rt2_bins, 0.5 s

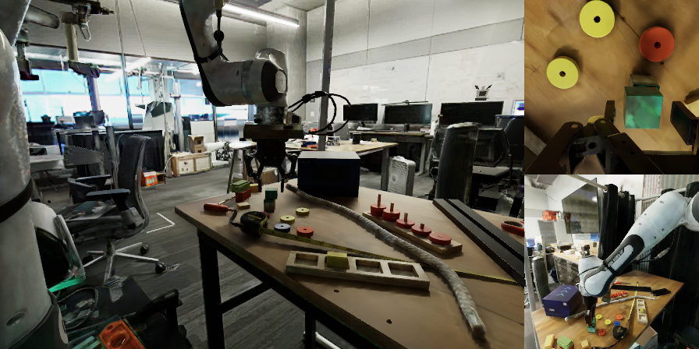R 544 235 63, 0 0 -100, -70 71 0, 51. Camera 62 -300 259, 63 75 -21, 76 -65 -2

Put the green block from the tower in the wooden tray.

0 128 128 128 128 128 128 233
